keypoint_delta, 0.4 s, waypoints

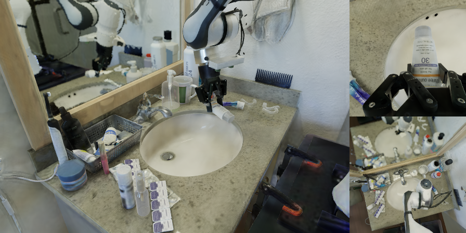R 147 420 773, 19 94 -28, -79 -3 -61, 53. Camera 503, 0 51 86, 100 1 0

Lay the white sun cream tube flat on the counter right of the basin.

R620536538497479443559482493
